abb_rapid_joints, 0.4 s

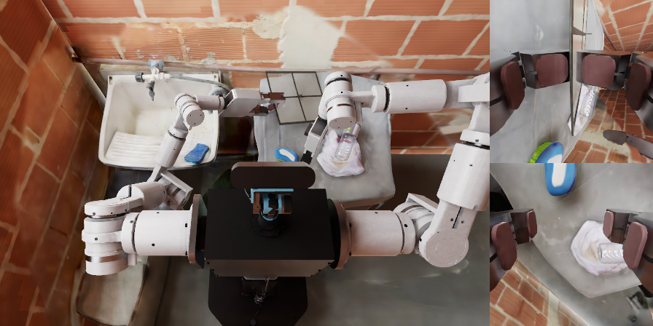R joints 40 78 -9 -105 -58 -84 -153, 383 -200 138, 12 -5 -99, 85 -52 12, 101. L joints -120 -99 123 -105 -38 74 -54, 620 -100 130, 32 -84 -45, -13 -50 86, 4. Camera -199 45 1152, 47 1 -88, 0 -100 -1
T_ROB_R: MoveAbsJ [40.4,78.0,-8.7,-105.0,-58.3,-84.0,-152.9], vmax, fine, tool0;
T_ROB_R: g_MoveTo 101.0;
T_ROB_L: MoveAbsJ [-119.6,-98.9,123.3,-104.9,-38.1,74.3,-54.4], vmax, fine, tool0;
T_ROB_L: g_MoveTo 4.1;

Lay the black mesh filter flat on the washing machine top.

T_ROB_R: MoveAbsJ [40.2,77.8,-8.7,-104.7,-58.4,-84.2,-153.6], vmax, fine, tool0;
T_ROB_L: MoveAbsJ [-120.1,-97.3,125.1,-104.7,-38.3,73.2,-55.6], vmax, fine, tool0;
T_ROB_L: g_MoveTo 3.4;
